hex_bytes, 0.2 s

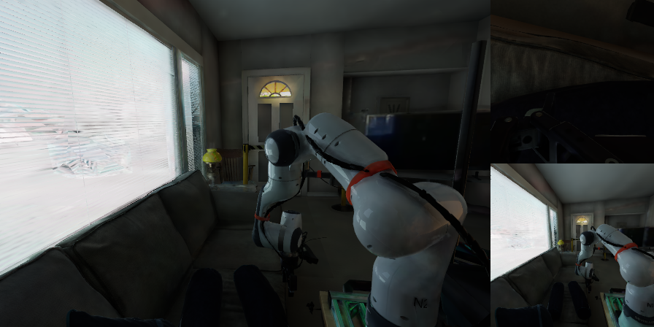R 164 697 914, -4 100 -1, 10 0 -100, 88. Camera 991, 0 16 99, 100 3 0

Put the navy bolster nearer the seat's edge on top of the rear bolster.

7F27FB9027EF788805000
